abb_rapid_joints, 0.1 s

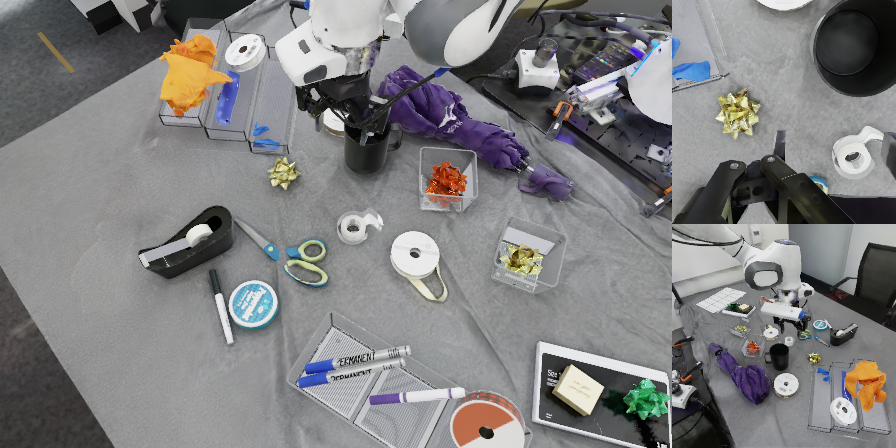R joints -35 29 8 -106 -7 136 -53, 569 -304 155, 0 -3 -100, -47 88 -3, 72. Camera 902 52 777, -31 -34 -89, -74 67 0
MoveAbsJ [-35.0,28.9,7.9,-106.4,-7.2,136.0,-52.7], vmax, fine, tool0;
g_MoveTo 71.9;

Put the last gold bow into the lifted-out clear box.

MoveAbsJ [-36.7,40.5,8.7,-89.4,-7.3,129.6,-62.2], vmax, fine, tool0;
g_MoveTo 71.7;
